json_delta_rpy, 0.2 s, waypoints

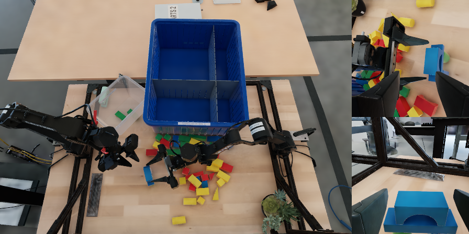R -120 128 106, -31 94 -12, 95 32 0, 66. L -98 188 206, -30 -63 -72, -34 77 -54, 37. Camera -304 22 1037, 42 0 -91, -2 -100 -1

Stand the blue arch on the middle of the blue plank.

{"right": {"position": {"x": 3.3, "y": -7.6, "z": 8.7}, "rotation": {"roll": 0.3, "pitch": 0.0, "yaw": 0.0}, "grip": 0.84}, "left": {"position": {"x": 0.0, "y": 0.0, "z": -0.2}, "grip": 0.46}}
